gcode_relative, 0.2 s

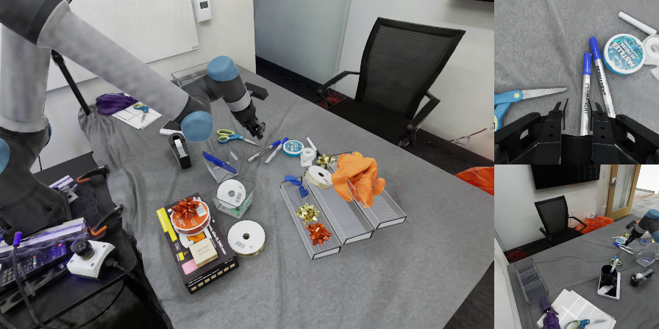R 693 -127 93, 37 1 -93, 14 -99 5, 24. Camera 270 -725 624, 39 62 -68, 82 -58 -6

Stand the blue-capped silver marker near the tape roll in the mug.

G91 G1 X-0.1 Y-0.5 Z-6.5 A0.0 B0.0 C0.0 S24.1
